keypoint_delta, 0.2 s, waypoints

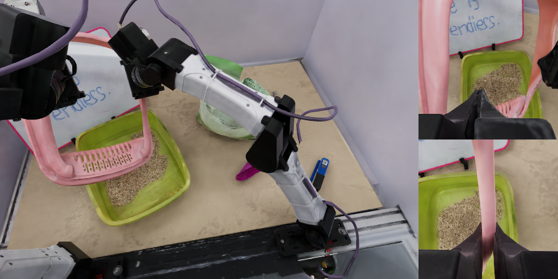R -187 491 498, -41 66 63, 89 13 44, 9. L -281 340 354, -37 46 81, 91 1 41, 0. Camera 749, 0 82 57, 100 0 0

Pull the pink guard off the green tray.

R516468510524470542510472526 L500500500
